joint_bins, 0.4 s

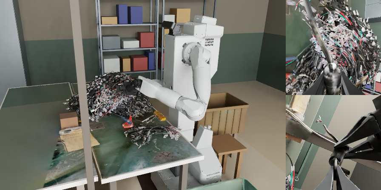R joints 23 -10 20 130 114 4 16, 458 -42 247, 94 34 -2, -12 41 90, 5. L joints 28 44 -44 -120 136 18 -45, 507 -11 258, 38 -76 -53, 5 -56 83, 23. Camera 956 1706 881, -32 -88 -34, -94 34 0

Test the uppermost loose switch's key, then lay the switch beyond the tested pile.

129 135 116 130 74 144 133 0 128 128 128 128 127 128 128 0
